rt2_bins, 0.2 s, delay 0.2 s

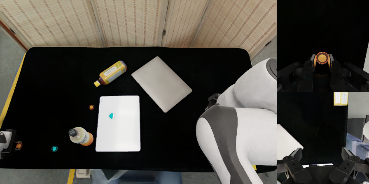R 325 -247 297, -1 1 -100, -100 1 1, 85. L 257 594 20, 0 -1 -100, -100 -6 0, 26. Camera 183 -19 852, 41 3 -91, 3 -100 -2

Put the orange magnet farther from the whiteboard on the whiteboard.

0 128 128 128 128 128 128 0 139 115 140 128 128 128 255
